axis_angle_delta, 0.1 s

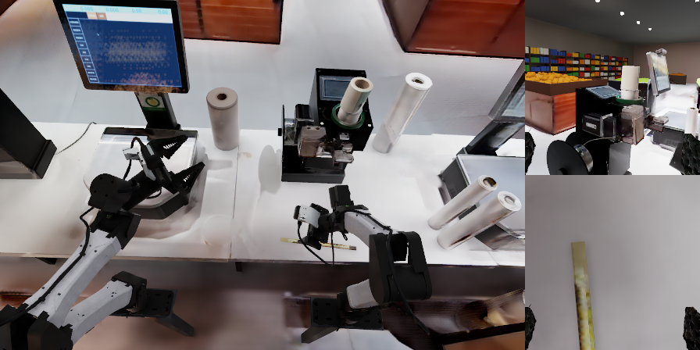R 252 -188 75, 17 54 -82, 98 -20 6, 93. L 262 131 454, 55 -78 30, -82 -58 1, 94. Camera -153 -41 1000, 55 0 -83, 5 -100 3

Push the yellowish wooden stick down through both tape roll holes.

right position: -1.0 0.5 -0.6; rotation: -0.26 0.49 0.83 7.1; gripper: 9.4
left position: 0.0 0.0 0.0; gripper: 9.4
